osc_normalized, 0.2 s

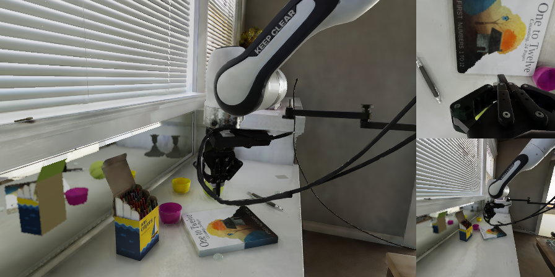R 568 -204 71, 4 -3 -100, 81 59 1, 0. Camera 439 437 356, 23 -95 -22, -97 -25 4

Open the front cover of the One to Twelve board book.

[0.017, -0.033, -0.030, 0.000, -0.004, -0.020, 1.00]
